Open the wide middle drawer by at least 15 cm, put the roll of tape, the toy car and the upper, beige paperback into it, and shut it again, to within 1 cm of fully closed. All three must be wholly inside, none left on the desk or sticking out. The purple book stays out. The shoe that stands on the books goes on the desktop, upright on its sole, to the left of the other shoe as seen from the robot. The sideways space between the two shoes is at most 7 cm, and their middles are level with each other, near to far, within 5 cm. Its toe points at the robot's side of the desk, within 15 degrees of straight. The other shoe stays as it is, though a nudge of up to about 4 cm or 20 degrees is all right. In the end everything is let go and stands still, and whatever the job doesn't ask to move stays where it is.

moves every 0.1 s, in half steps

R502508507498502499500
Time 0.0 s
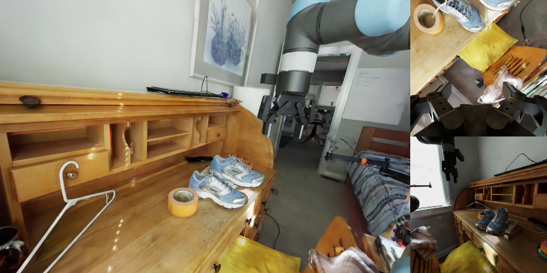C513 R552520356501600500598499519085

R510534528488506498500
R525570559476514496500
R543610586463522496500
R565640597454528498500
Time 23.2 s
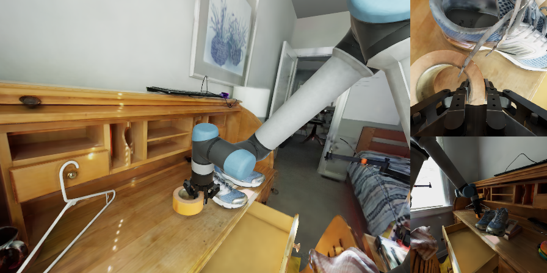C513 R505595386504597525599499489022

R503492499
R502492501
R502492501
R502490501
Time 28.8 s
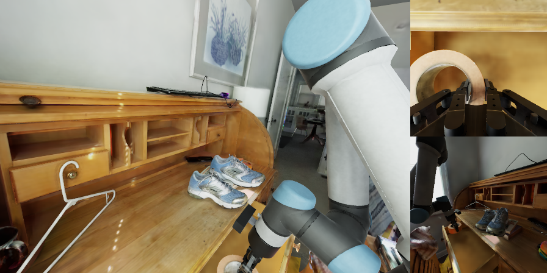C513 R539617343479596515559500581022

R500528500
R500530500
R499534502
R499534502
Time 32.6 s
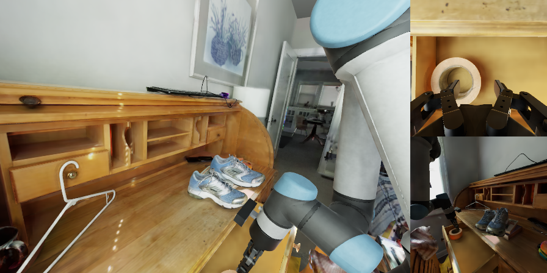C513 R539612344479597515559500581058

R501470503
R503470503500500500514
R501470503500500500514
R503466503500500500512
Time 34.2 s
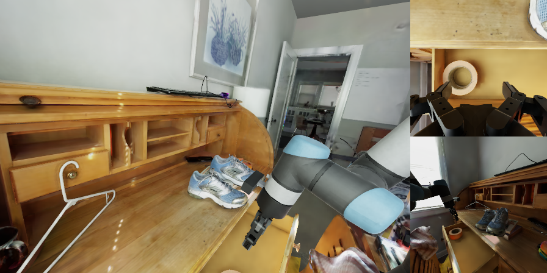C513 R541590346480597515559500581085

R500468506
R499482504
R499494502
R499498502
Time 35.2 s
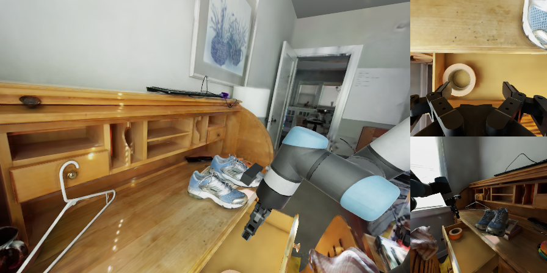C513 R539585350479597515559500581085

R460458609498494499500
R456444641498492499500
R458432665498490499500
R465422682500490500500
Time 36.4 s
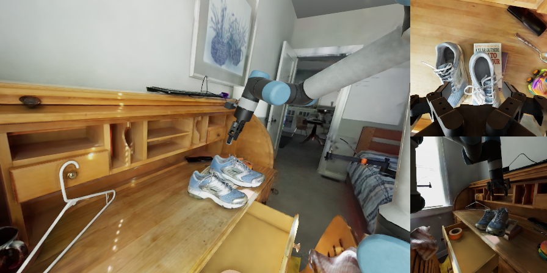C513 R534546431477597512545500589085

R507488523
R503498505
hold
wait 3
R498538506498492499500
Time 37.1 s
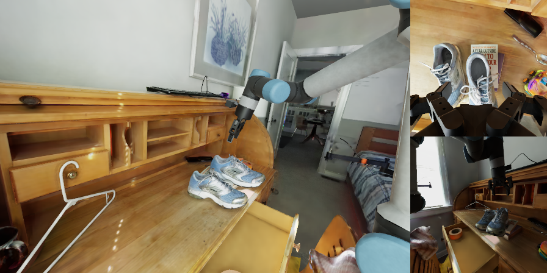C513 R535545432477597512544500590085

R498608512498476499500
R501636511500470500500
R503592505500482500500
R503530499
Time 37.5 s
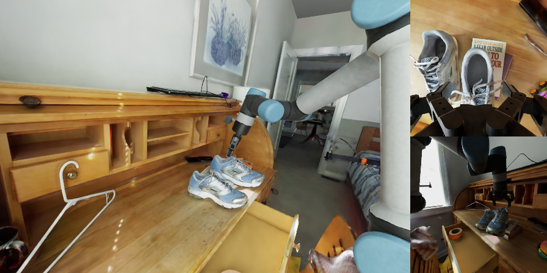C513 R535563434476597508532500595085

hold
hold
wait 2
R498502499500504500500
R499504497500508500500
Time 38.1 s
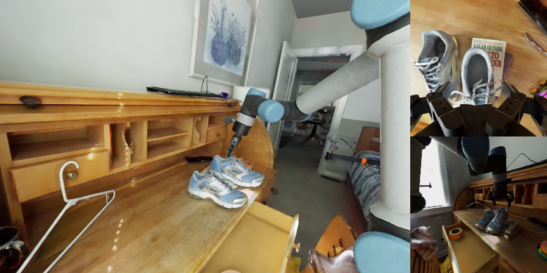C513 R535563434476597509534500594085

R496512499500506500500
R496518499
R494522500
R494522500
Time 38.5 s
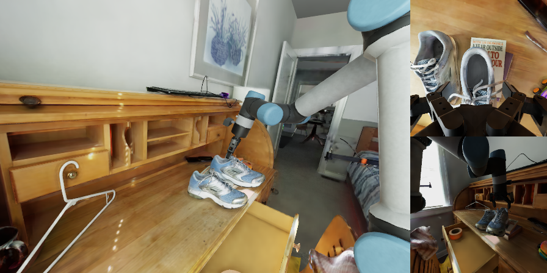C513 R534566434476597509535500594085

R494522500
R494522500
R494524500
R494524500
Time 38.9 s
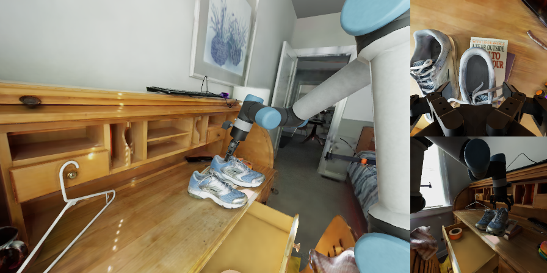C513 R533570435476597509535500594085

R494524500
R494522500
R494524500
R494524500
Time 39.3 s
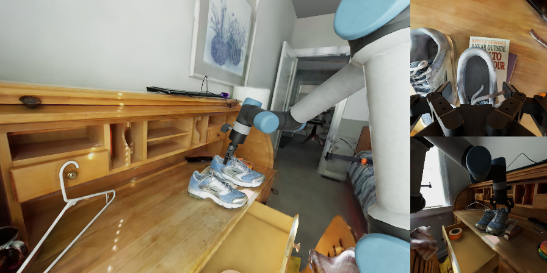C513 R533574435476597509535500594085

R494522500
R494520500
R496514499500500500460
R496508499500500500460
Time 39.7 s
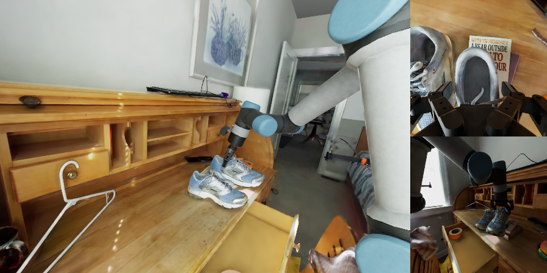C513 R532576435476597509535500594082

R499502497500500500460
R499502497500500500460
R499502497500500500460
R499502497498500499460
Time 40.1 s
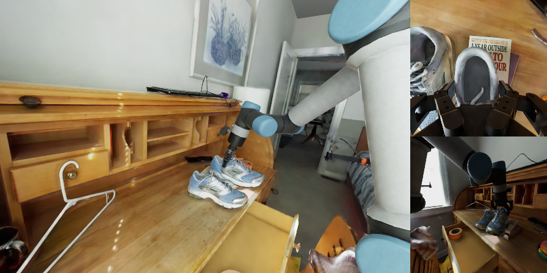C513 R532576435476597510535499594071

hold
hold
hold
hold
R498490499
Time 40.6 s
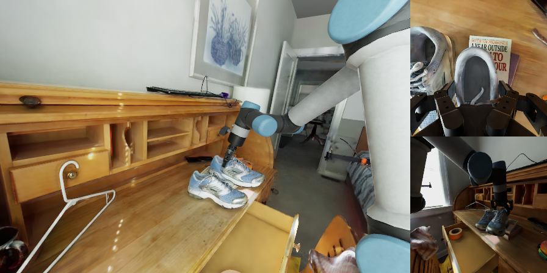C513 R532576435476597509535500594071

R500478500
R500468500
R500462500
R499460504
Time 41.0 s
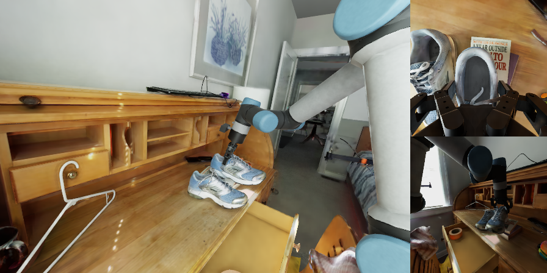C513 R532572434476597508535501594066

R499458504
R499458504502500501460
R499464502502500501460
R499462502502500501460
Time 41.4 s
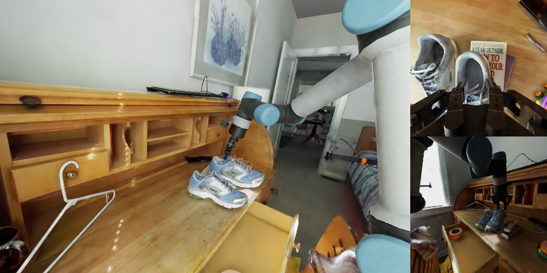C513 R532566435476597509535500594025

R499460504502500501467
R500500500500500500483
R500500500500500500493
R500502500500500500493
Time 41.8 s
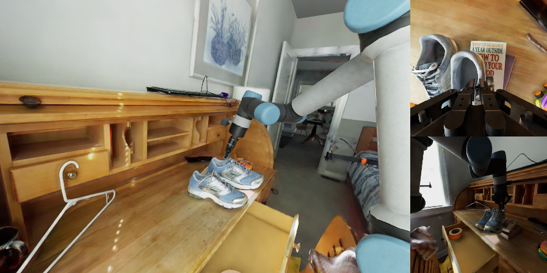C513 R532566434476597508535501594007

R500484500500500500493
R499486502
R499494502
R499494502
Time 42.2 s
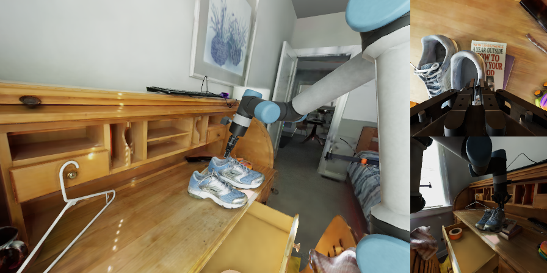C513 R532564434476597508535501594007

R499494502
R499494502
R499496502
R499496502
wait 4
R503498509
R506500515
R505500516
R506504515
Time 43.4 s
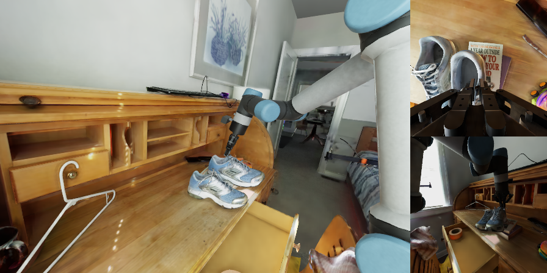C513 R532563436476597509535500594007

R506506515
R508510515
R505510510
R504508506500500500531
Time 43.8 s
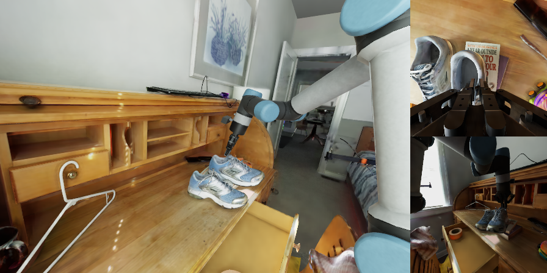C513 R533564438476597509535500594007

R503506503500500500531
R504504501500500500530
R502504501498500499518
R502506501498500499506
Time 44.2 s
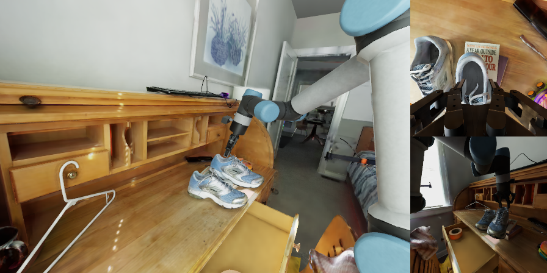C513 R533564439476597509535500594038

R502504501
hold
hold
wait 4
R501500496500500500525
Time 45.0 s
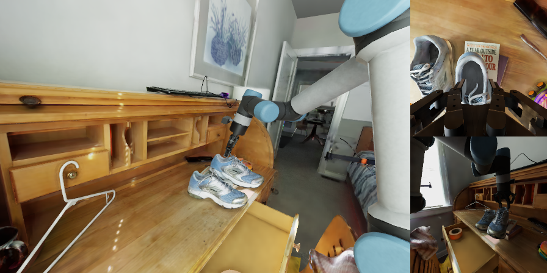C513 R533564439476597508535501594039

R502498492502500501525
R503496490502498501522
R501494490502498501510
R501494492
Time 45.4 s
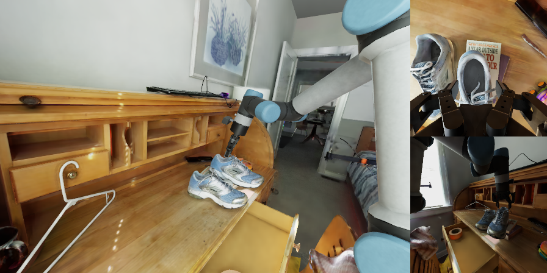C513 R534564437476597509534500594063

R501494492
R500494494
R499494496
R499494496500498500522
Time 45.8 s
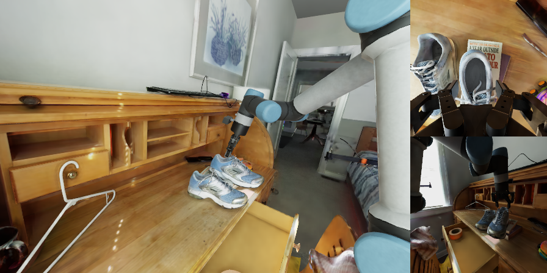C513 R534564436476597509534500594064

R499494496500498500522
R500494494502498501520
R499494496501500503507
R500494494
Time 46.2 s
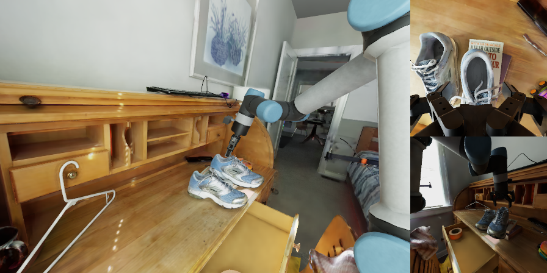C513 R534563435476597508534500594084

R499492496
R500492494
R499494496
R500494494
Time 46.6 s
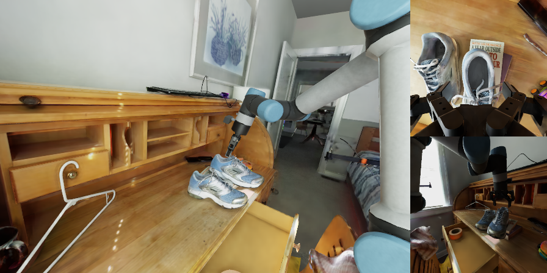C513 R534563434476597508534500594084

R500494494
R500494494
R499496497
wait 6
R508506502498498508500
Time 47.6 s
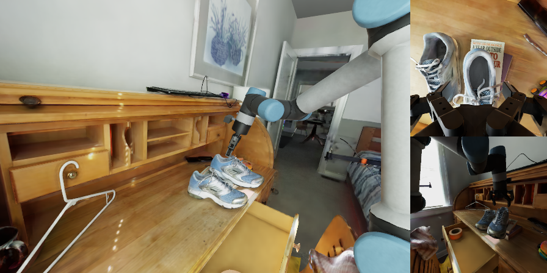C513 R534562434475596508534500594084

R515514507494496517500
R515520507495496515500
R506524506496498507500
R499526504
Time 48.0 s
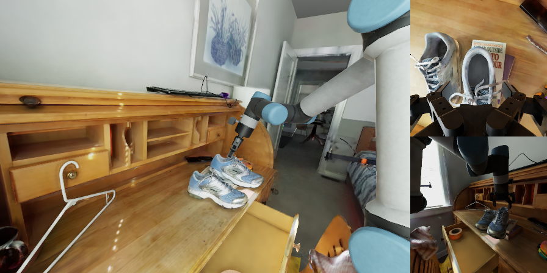C513 R536564435468595506532505595084

R497526503
R495524503
R493524502
R493526502
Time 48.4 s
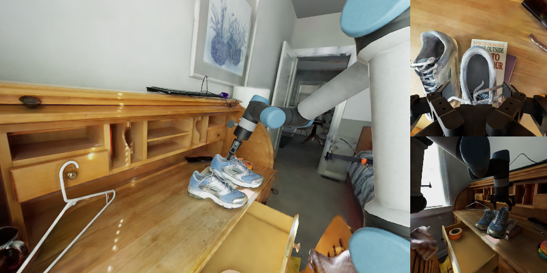C513 R535569435468595505532506595084

R494526500
R494526500
R494526500
R494526500
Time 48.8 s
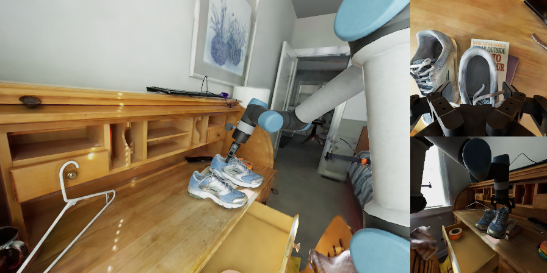C513 R534572435468595505532506595084

R494526500
R494526500
R494528500
R496522501
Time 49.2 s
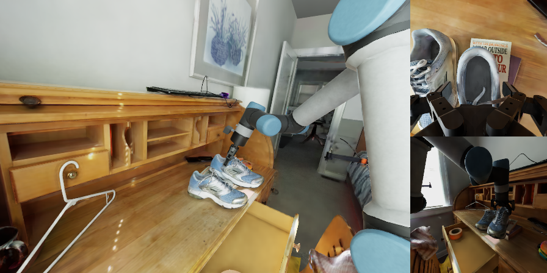C513 R532576435468595505532506595084

R497518501
R500510500500500500460
R500508500500500500460
R500506500501500498460
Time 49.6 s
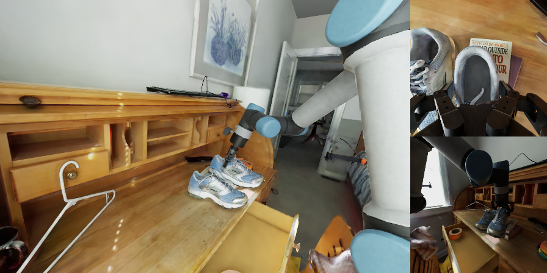C513 R532577435468594505532506595072

R502504501501500498460
R502504501500500500460
R502504501500500500460
R502504501
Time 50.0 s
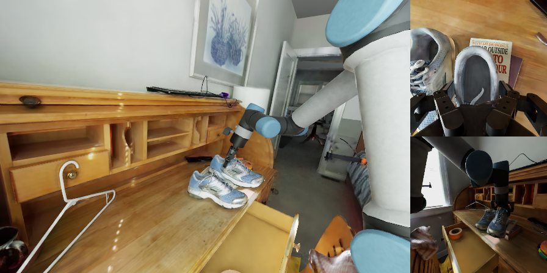C513 R532577435468594505532505595072

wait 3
R502492501
R502480501
R502470501501502496490
R501466503
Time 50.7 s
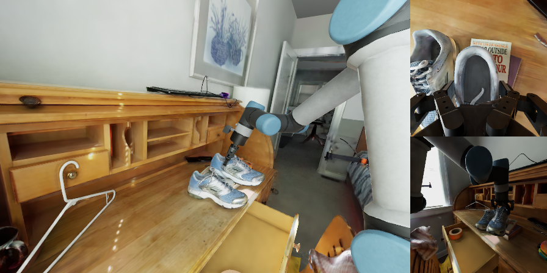C513 R532574435469595505532505595072

R501462503
R499462502503500499490
R499460504
R499462504503500497490
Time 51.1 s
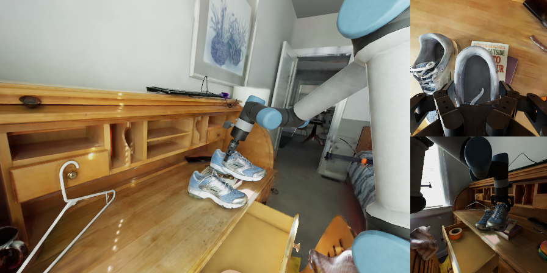C513 R532569435470595506532504594072

R501460504
R501460504504500495490
R499458504
R499458504504500495490
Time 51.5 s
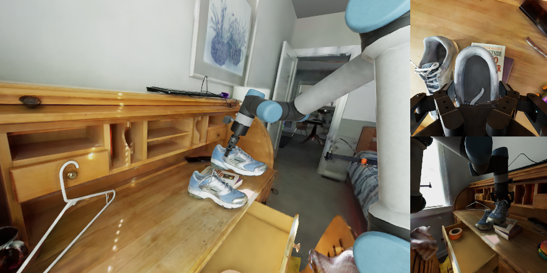C513 R532563435472596507533503595072

R499460504
R499460504504500495490
R499460504
R499458502504500495490
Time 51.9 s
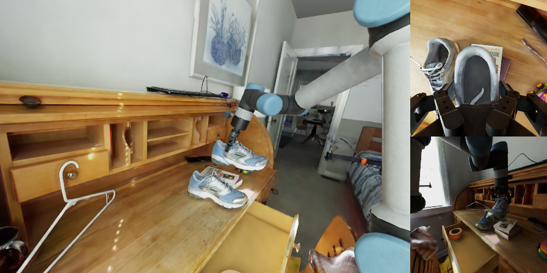C513 R532557435475597508533501595072

R499472502
R499484502
R499492504
R499492504
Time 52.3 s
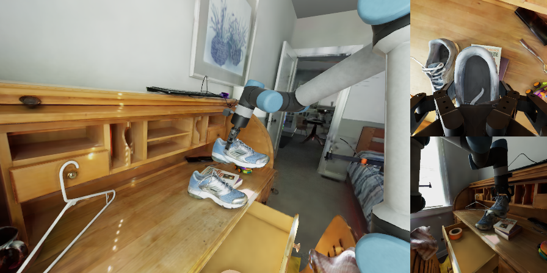C513 R532555435476597508533500595072

R499492502
R499496502
hold
hold
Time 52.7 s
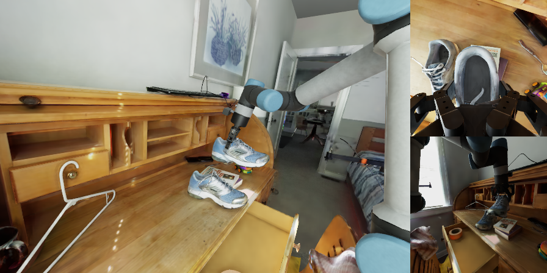C513 R532554436476597509533499595072

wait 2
R491500495
R465502478500504500490
R431506452498510499490
R398510425499514497490
R377512401497518497490
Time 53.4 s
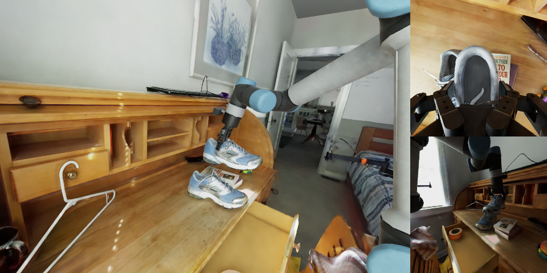C513 R519554426477597510538500592072

R366514382499520497490
R367516368498522499490
R377516363500522500490
R391514365499520502490
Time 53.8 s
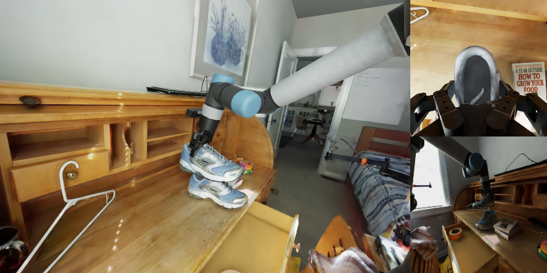C513 R495556403479597513551500586072

R410512378499518502490
R434512400499514502490
R460510436500508500490
R484508472
